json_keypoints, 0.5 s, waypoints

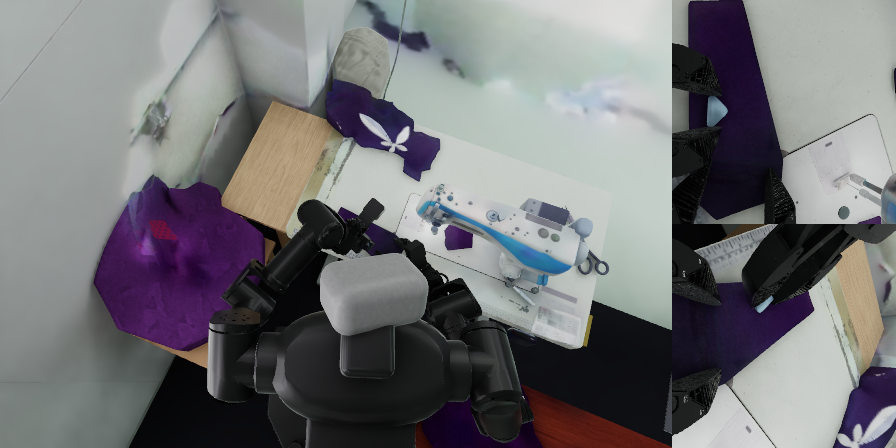R 389 -109 13, 65 46 -61, 57 -82 -1, 65. L 410 -40 28, 31 -29 -90, -67 -74 1, 31. Camera -27 57 1345, 34 0 -94, 4 -100 2
{"right": {"points": [310.8, -164.7, 86.0, 364.5, -74.5, 13.9, 413.0, -144.3, 12.8]}, "left": {"points": [371.9, -4.4, 136.7, 392.5, -58.4, 28.5, 426.6, -20.6, 28.1]}}

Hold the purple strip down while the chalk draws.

{"right": {"points": [307.5, -166.0, 81.0, 360.2, -77.0, 7.2, 408.0, -145.5, 5.9]}, "left": {"points": [340.7, 15.4, 134.8, 371.0, -26.5, 26.0, 384.5, -11.7, 25.9]}}
